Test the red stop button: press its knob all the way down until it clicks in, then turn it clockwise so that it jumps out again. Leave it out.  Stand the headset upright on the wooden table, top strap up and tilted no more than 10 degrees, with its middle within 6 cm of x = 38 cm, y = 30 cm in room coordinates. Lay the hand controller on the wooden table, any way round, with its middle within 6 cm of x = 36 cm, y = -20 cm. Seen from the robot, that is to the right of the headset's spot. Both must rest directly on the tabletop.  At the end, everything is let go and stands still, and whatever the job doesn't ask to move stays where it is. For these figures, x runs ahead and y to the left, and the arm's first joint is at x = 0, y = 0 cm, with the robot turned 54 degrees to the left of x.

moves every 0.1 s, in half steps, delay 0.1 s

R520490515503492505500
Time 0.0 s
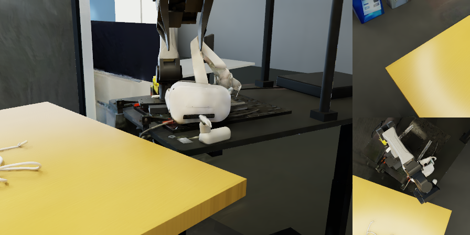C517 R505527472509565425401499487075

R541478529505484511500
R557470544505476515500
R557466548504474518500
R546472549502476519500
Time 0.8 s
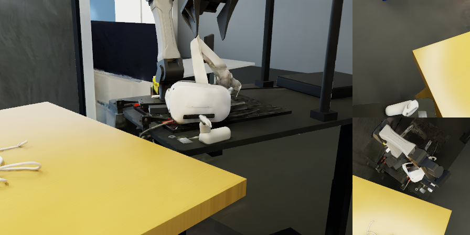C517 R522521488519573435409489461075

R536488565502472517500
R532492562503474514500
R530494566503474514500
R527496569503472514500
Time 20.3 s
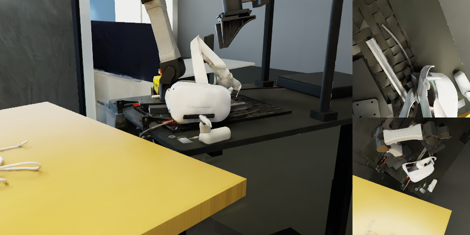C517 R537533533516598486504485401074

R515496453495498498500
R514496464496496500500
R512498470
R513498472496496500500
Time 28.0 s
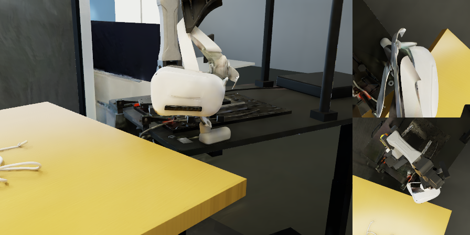C517 R507520485515594470485473405034

R447480428489498501490
R448482430489498501490
R447486428487496500490
R448490425484496499490
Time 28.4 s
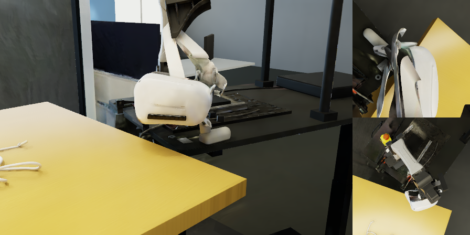C517 R498523474514595472482474405034

R448492430484496499490
R450496433484494499490
R450500433484494499490
R450502433481492498490
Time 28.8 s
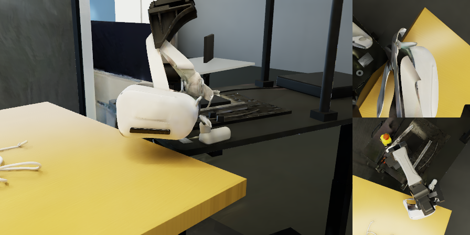C517 R488529464515594469481472406034

R452510439481492498490
R457518443481492498490
R463528456488492499490
R480526477495494498490
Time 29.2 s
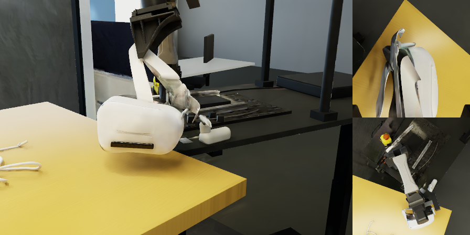C517 R480533454516591461482464408034

R489530486499494498490
R492524488495494498490
R491520486493496499490
R490516489493496499490
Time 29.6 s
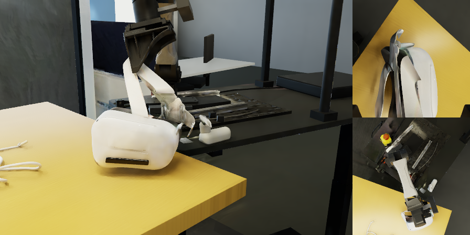C517 R478541452518591462483465408034

R492508493
R495504494
R497504495
R498506496
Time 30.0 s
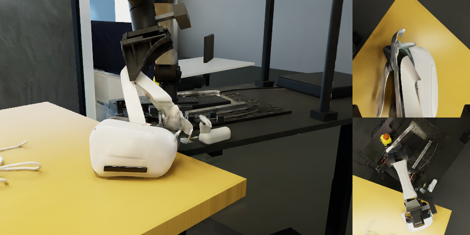C517 R477544451518590461483464408034

R498508501
R500512504
R499510507
R499508512
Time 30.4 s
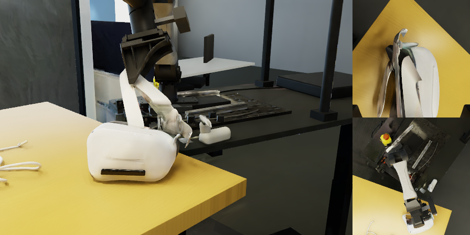C517 R477545449518589459484462409033

R500508513
R500508513
R500506513
R500508513
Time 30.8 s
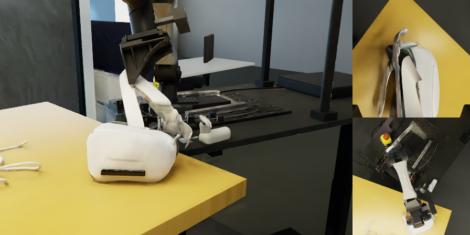C517 R477545449518589459484461409033

R501506511
R503506510
R502506508
R502506508
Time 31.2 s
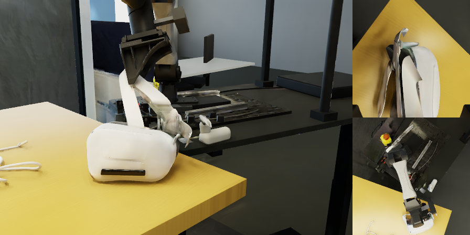C517 R477545450518589459484461409033

R503504505
R502504504
R504504503
R504504503
R504504503
R504504503
R501502502
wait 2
R502502499502502499540
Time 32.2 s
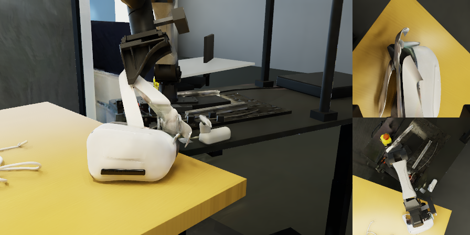C517 R477545450518590459485462409033

R502502499502502499540
R499500498499502498539
R497496488496500500518
R497496488
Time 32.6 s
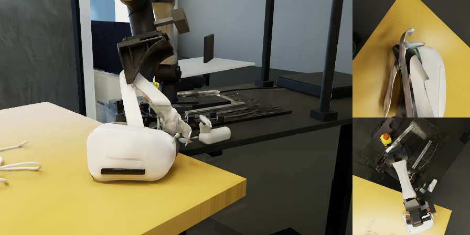C517 R477546452519590461483464408075

R497498490
R498498492
R499498494
R495482503
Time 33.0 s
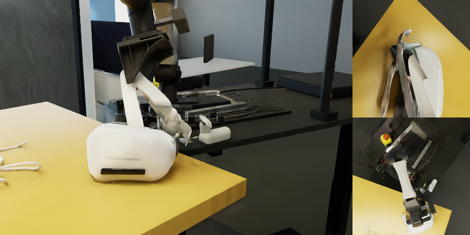C517 R477546451519590460483463408074

R489462510
R485430520
R477400522492500502500
R495394531492492506500
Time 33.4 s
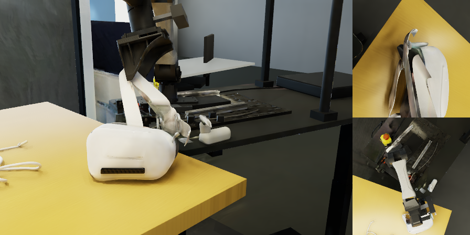C517 R476541455520592466482469407074

R518398538494484510500
R546430535495476513500
R564456527493470517500
R573480527497468517500
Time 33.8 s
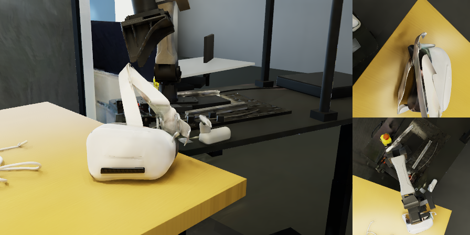C517 R482533460521593469491470405074

R569506537504468518500
R561520539507470519500
R559522540505472520500
R559518538503472521500
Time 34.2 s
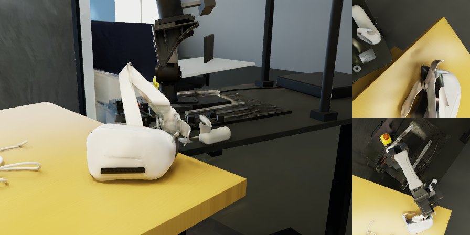C517 R495539466519596479510477403074

R557518539502472519500
R556520537502472519500
R533508526500482513500
R533510526500482513500
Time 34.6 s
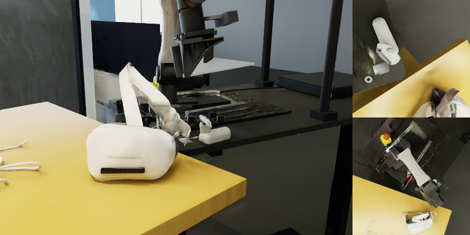C517 R507545471516598488526484405074

R540516527500482513500
R551526537503478516500
R536514529501484511500
R533516526501486511500
